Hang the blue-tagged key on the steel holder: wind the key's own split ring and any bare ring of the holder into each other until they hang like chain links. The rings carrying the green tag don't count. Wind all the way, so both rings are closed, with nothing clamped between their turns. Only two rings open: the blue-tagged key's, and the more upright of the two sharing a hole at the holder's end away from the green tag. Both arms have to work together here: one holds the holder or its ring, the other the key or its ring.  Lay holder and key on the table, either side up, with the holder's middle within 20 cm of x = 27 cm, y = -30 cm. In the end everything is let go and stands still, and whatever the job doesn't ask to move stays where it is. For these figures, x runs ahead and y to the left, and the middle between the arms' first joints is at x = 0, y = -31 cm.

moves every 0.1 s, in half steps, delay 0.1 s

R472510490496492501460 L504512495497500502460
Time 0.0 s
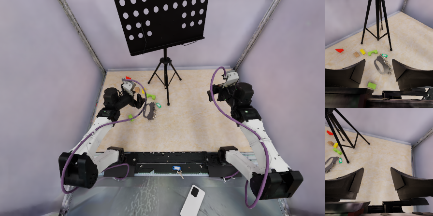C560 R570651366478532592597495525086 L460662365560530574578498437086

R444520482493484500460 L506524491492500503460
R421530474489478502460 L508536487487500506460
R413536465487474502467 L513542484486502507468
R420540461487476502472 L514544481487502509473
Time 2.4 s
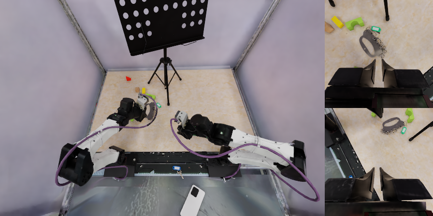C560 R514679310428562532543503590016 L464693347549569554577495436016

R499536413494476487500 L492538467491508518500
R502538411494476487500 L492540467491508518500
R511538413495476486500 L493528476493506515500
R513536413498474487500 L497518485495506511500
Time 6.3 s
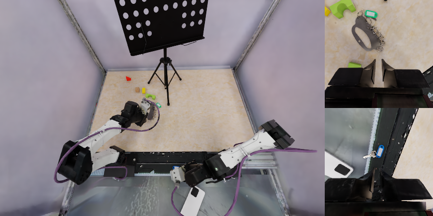C560 R524701265449586505473479594016 L463699341543577547575499433016

R481494496546466490500
R481492496545466491500
R479490495546466493500
R478490493546466493500
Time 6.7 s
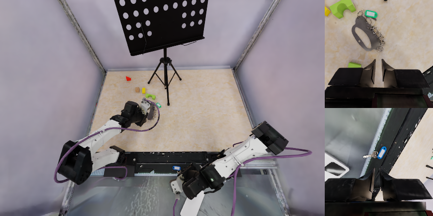C560 R523703263454588515456463582016 L463699341543577547575499433016

R478488493544466494500
R478488493543468492500
R481486496535474495500
R481486494534476496500
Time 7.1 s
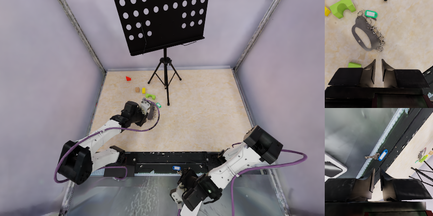C560 R522705261456586524442452566016 L463699341543577547575499433016

R483486492534474496500
R482486491531476496500
R482486495523482499500
R486484500516490499500
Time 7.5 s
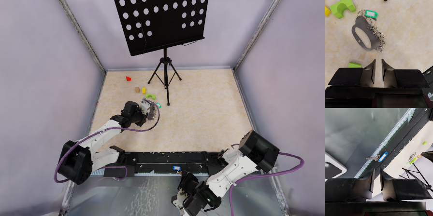C560 R521705259455584531434446552016 L463699341543577547575499433016

R487482502510494500500
R488484501508494502500
R487484499506496501500
R487486499506496501500
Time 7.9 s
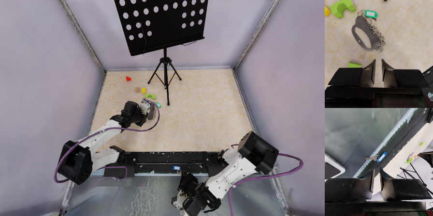C560 R521705260455583532433444549016 L463699341543577547575499433016

R489488498506496501500
R493492500
hold
hold
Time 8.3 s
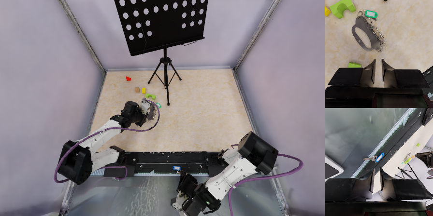C560 R519703259454582534432443546016 L463699341543576548575499433016

hold
hold
hold
R498512501498492501493
R498520504499484503493
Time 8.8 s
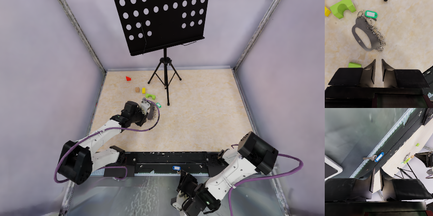C560 R519703260454582534432443546015 L463699341543576548575499433016

R498522504499484503495
R503526508499482503500
R498520504498482504500
R498520504496482505500
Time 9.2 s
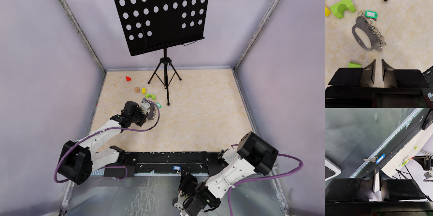C560 R519706260451581532428442538009 L463699341543576548575499433016

R498516504495484503500
R495514503493490505500
R494514502492494503500
R494516502492498503500
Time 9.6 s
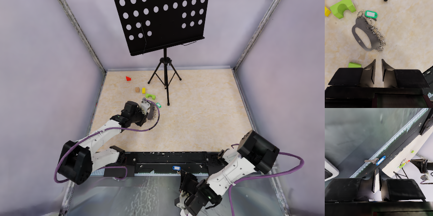C560 R519707261448581529426441533009 L463699341543576548575499433016

R497518502493500500500
R500518507
R503518508
R507518507
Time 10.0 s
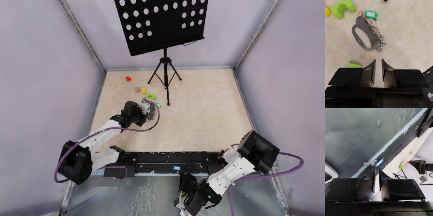C560 R517707260446580527427440533009 L463699341543576548575499433016

R509518506
R510520508
R510520508
R509518506
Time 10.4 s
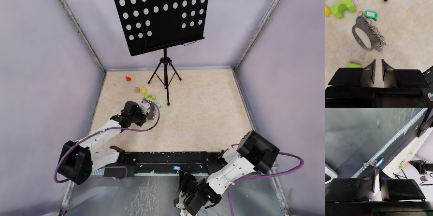C560 R517708261447580527427440533009 L463699341543576548575499433016

R504510502
R501504497
hold
hold
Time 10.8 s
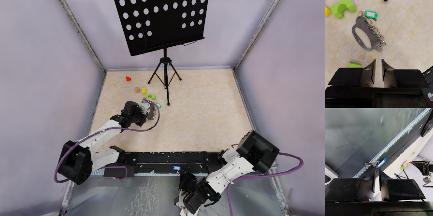C560 R518710261448581526426442535009 L463699341543576548575499433016

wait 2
R499502503
R498504504
R496506505
R495506503
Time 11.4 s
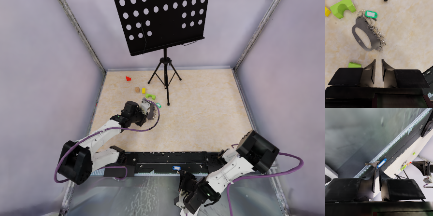C560 R518710261448581526426442535009 L463699341543576548575499433016

R494506502
R494506502
R496504501
R497504502
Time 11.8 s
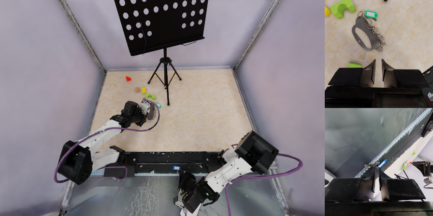C560 R517711261448581526426442535009 L463699341543576548575499433016

hold
hold
hold
hold
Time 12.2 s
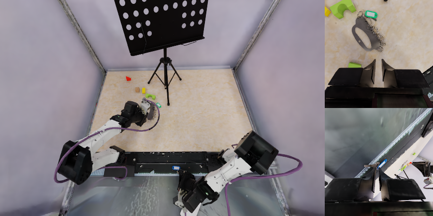C560 R517711261448581526426442535009 L463699341543576548575499433016

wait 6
R498502501
R498504501
R497504502
hold
hold
hold
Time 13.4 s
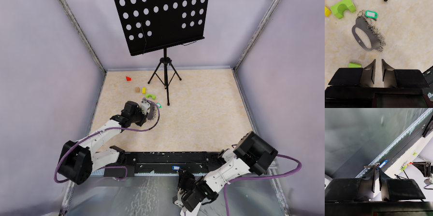C560 R516712262448581526426442535009 L463699341543576548575499433016

hold
hold
hold
R501498497500500500495
R501498497500500500495
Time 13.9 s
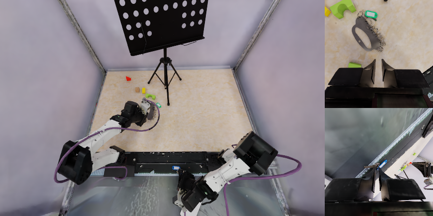C560 R516712262448581526426442535006 L463699341543576548575499433016

R501498497500500500495
hold
hold
hold
R500498500500500500505
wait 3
R499492498
R500484500
R500476500
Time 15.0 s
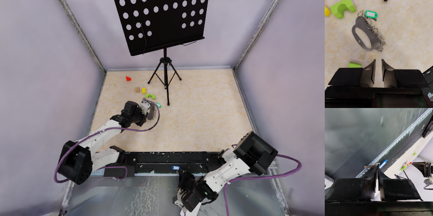C560 R517712262449582526426442534004 L463699341543576548575499433016

R498470497
R493462493
R490460492496500505500
R491468494496500505500
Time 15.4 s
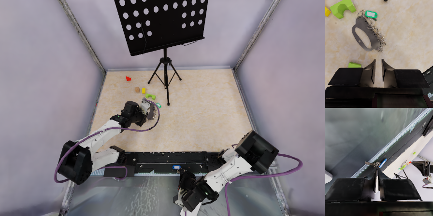C560 R517710263450582528425443533004 L463699341543576548575499433016

R492476496
R494482495
R491484494496500505500
R490484492496500505500
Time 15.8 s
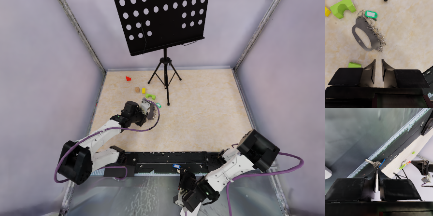C560 R518708263450582528425443533004 L463699341543576548575499433016

R489484491495500506500
R489486491496500505500
R491490494
R496496498
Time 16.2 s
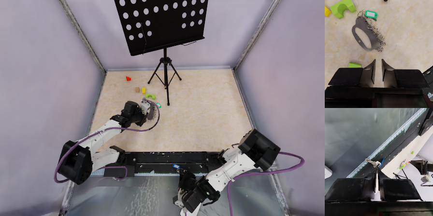C560 R516706262448581526426442534004 L463699341543576548575499433016

hold
hold
hold
R501502502500500500490
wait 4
L519488496499498484500
L539474493497496468500
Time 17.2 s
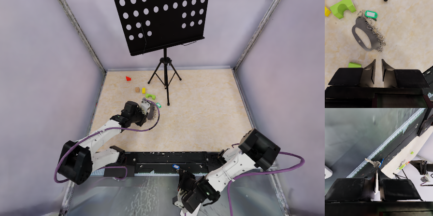C560 R516706262448581526426442535004 L463699341544576548575499433016

R500486500 L554460487496496455500
R501472502 L562450481494494446500
R501458502 L566446472492496442500
R499448498 L566450465487498441500
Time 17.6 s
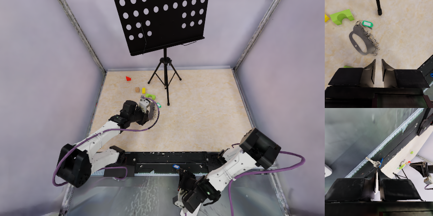C560 R516704262448581526426442535004 L470691341557565549575483436016

R483454500492488498498 L563456454482504442500
R469464504482476495498 L561456451479506444500
R457466505477464499498 L556452444476508444500
R445464504473456504497 L554446441476512444500
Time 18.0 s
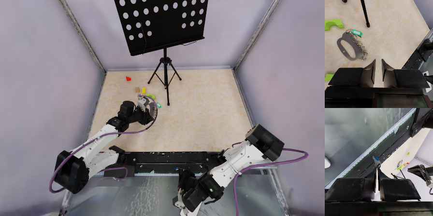C560 R513697264446583518425444535004 L479683337573551545567460437016

R441460492477446513498 L550444434474514445500
R442458489481442518498 L547442431474518448500
R444454490485442525498 L541444426471522450500
R446448491489442530498 L536442422470524453500
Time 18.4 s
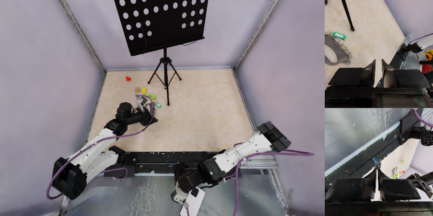C560 R506690265440580500424442528004 L485674330585537538553441439016

R449440493495444535498 L528444418468528454500
R452436494498446540498 L524446411468530457500
R457430493502448542498 L518448405467534459500
R459428494506450544498 L511448403466538465500
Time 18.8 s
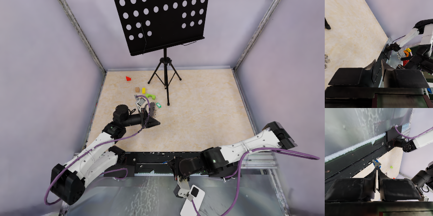C560 R499679268428567482430429513004 L490663319596518523528423443016

R465424495510454546498 L503452398466540468500
R471422496513456547498 L495456397465544473500
R476422497516458548498 L487466393465546478500
R479420497517460549498 L483468393464548483500
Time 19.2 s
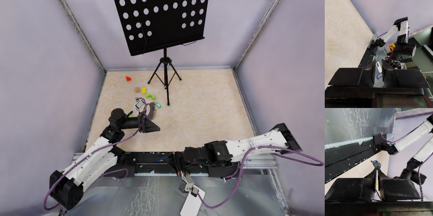C560 R496668271420553473445416498004 L490654306600504504506414450016

R484442491513468537498 L485484418472536490500
R489444491515470536498 L480490417472538495500
R493440493519472538498 L474496416472540498500
R495452496514476531498 L477504431476532500500
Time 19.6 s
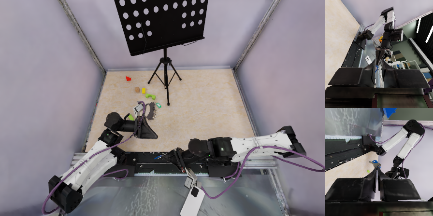C560 R494659272415541467461409486004 L488648294599497486491409459016

R498450497515478533498 L473506432476534504500
R498454494516478530498 L473508439477532506500
R498458494516480530498 L473512439477530509500
R498466494513484525498 L478516454481524508500
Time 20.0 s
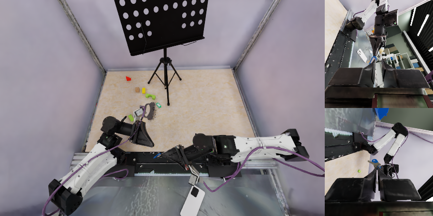C560 R495651274412532464475406477004 L484646285595495470485407467016

R498480489507486517498 L497518468485516506500
R495492489504488509498 L514520481487508506500
R494498492502492506498 L525522487487502506500
R495502493501494504498 L524524503487496506500
